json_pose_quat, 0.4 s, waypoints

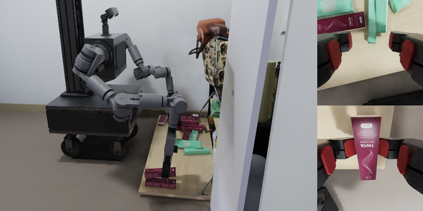R 416 -452 77, -12 0 -99, 0 -100 0, 25. L 455 50 103, 14 -4 -99, -32 -95 0, 106. Camera 516 -1777 973, -10 93 -34, 99 10 0
{"right": {"position": [0.416, -0.452, 0.077], "rotation": [0.001, 0.998, 0.000, -0.061], "gripper": 0.025}, "left": {"position": [0.455, 0.050, 0.103], "rotation": [0.010, 0.984, -0.160, 0.074], "gripper": 0.106}}

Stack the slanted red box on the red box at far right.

{"right": {"position": [0.416, -0.453, 0.070], "rotation": [0.000, 0.997, -0.004, -0.074], "gripper": 0.016}, "left": {"position": [0.455, 0.048, 0.093], "rotation": [0.011, 0.983, -0.164, 0.077]}}
